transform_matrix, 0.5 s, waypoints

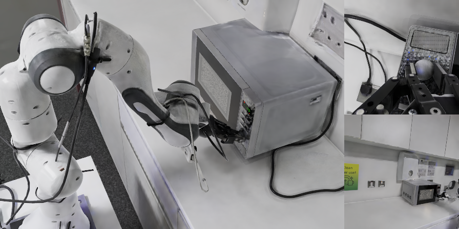R 575 -42 92, 83 -25 -51, 13 96 -25, 30. Camera 1 -807 1080, 30 66 -69, 91 -41 0
matrix: -0.547 0.129 0.827 0.575 -0.146 0.958 -0.245 -0.042 -0.824 -0.255 -0.505 0.092; gripper: 0.030

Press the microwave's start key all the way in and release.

matrix: -0.544 0.156 0.824 0.571 -0.083 0.968 -0.238 -0.042 -0.835 -0.198 -0.514 0.090; gripper: 0.047
